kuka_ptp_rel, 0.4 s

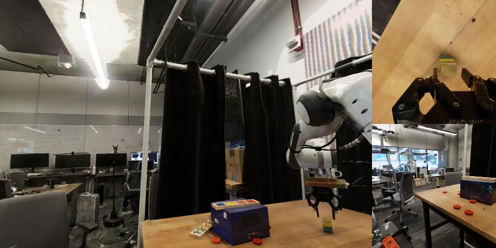R joints -7 27 -37 -106 20 128 5, 484 -414 64, 1 -1 -100, 86 52 0, 49. Camera -66 501 370, 90 -40 15, -40 -92 -3

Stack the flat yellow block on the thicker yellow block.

PTP_REL {A1 2.33, A2 -4.46, A3 -2.33, A4 -0.05, A5 -3.13, A6 -3.67, A7 1.76}
GRIP(48.3)
